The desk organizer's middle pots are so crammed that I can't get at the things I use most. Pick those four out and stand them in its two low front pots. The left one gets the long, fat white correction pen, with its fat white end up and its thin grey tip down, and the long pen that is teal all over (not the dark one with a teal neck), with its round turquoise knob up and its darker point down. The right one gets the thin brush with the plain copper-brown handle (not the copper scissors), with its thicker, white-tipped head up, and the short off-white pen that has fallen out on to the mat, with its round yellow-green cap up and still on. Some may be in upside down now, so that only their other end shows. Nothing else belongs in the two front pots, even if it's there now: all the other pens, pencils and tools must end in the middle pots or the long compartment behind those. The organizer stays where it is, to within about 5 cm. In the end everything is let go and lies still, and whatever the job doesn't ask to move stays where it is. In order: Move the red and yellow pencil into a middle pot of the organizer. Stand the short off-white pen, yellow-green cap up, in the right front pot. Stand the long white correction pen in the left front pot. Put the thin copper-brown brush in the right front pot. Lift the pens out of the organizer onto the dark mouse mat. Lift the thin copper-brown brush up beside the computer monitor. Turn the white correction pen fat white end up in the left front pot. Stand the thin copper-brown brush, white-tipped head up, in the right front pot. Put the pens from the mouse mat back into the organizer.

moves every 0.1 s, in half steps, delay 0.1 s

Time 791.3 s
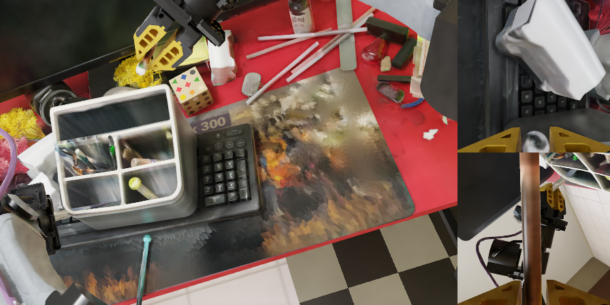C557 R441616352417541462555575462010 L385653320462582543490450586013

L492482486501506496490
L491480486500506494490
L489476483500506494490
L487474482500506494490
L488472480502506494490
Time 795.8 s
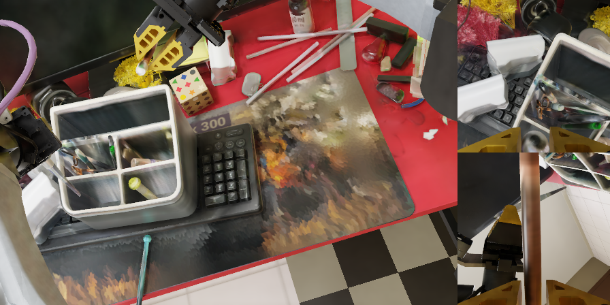C557 R441616352418541462555575462010 L398625337467577555585499552013

L499484504505500504490
L500488500
L500494500
hold
hold
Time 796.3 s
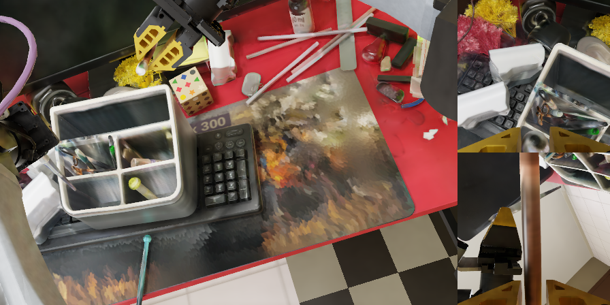C557 R441616352418541462555575462010 L398623338465575557585500552013

hold
L500504500
L499506502
L498510506
L495514507
L495518507
L495526507
L495532507
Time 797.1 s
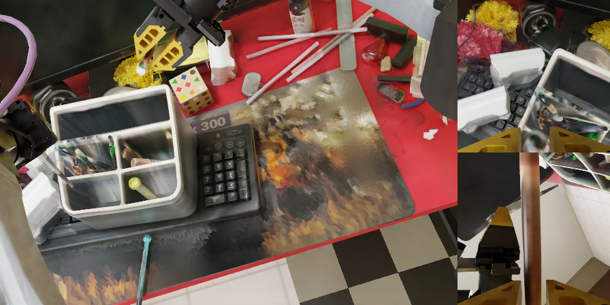C557 R441616352418541462555575462010 L397622338464573559585500552013

L495538507
L499548504493500495490
L499556502491500495490
L500558500491500495490
L500554500491500495490
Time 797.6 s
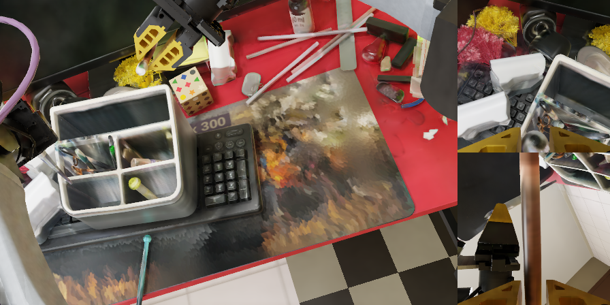C557 R441616352418541462555575462010 L396624339464572559585500552013

L500552500493500495490
L503550499493500495490
L503552499493500495490
L503550497493500495490
L503548497493500495490
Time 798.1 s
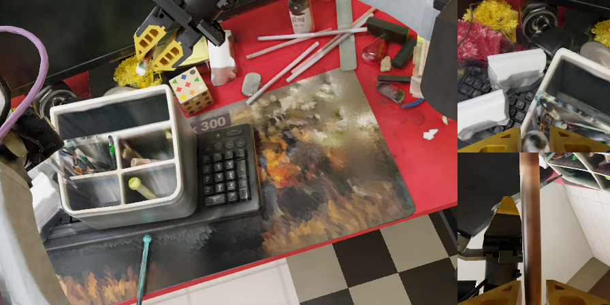C557 R441616352418541462555575462010 L396628340464572559585500552013

L503546497493500495490
L502546494495500496490
L502546494495500496490
L503548493493500495490
L503544493495500496490
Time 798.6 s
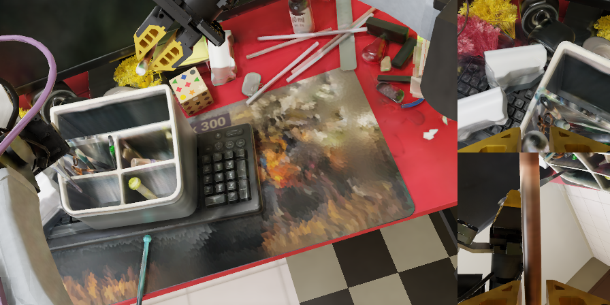C557 R441616352418541462555575462010 L396632340464573558585500552013

L503542493495500496490
L504544491495500496490
L502544490495500496490
L502542490
L502542490
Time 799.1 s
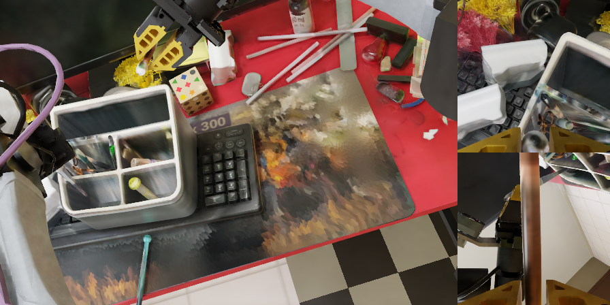C557 R441616352418541462555575462010 L396635340464573558585500552013

L502542488
L502540488
L502540488
L502540488
L502540488
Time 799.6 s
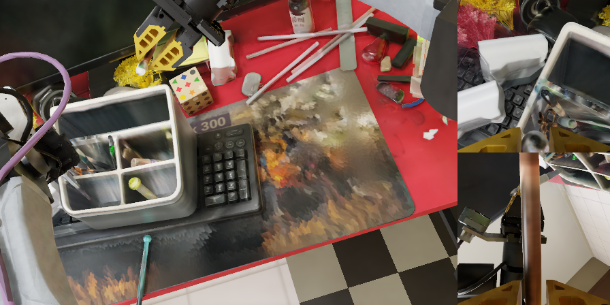C557 R441616352418541462555575462010 L396638340464573558586501552013

L501542485
L501542485
L501542485
L499542485
L499540487
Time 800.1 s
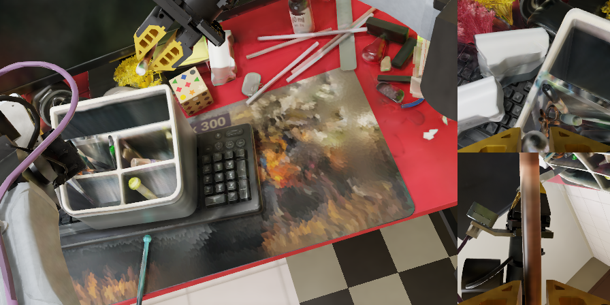C557 R441616352418541462555575462010 L396642339464573558586501552013

L499540485
L499540485
L499544485498500495490
L501540485
L503536486498500495490
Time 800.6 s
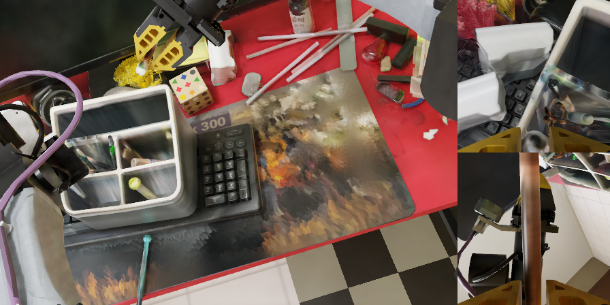C557 R441616352418541462555575462010 L396645338463573558585502552013

L502532488498500495490
L502530488498500495490
L505530487496500494490
L505528487496500494490
L505528487497500492490
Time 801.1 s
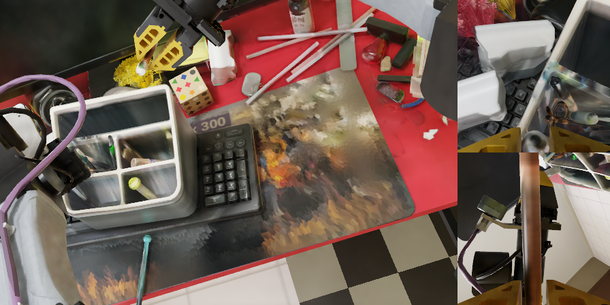C557 R441616352418541462555575462010 L395645338463573558585502552013

L505528487497500492490
L505528487496500494490
L506524490498502495490
L506516496
L503504499
hold
